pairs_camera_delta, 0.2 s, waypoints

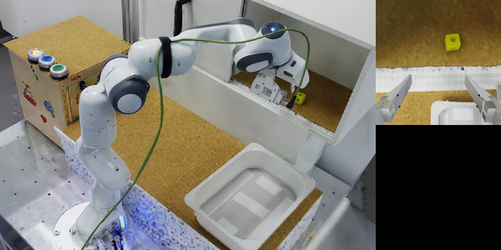R 342 -146 1473, 30 40 87, 73 49 -48, 78. Camera 1198, 6 -75 -66

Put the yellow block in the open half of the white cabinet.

position x=-15 y=+10 z=+3 rotation rx=-1.4 ry=-0.8 rz=+0.0 grip=+1
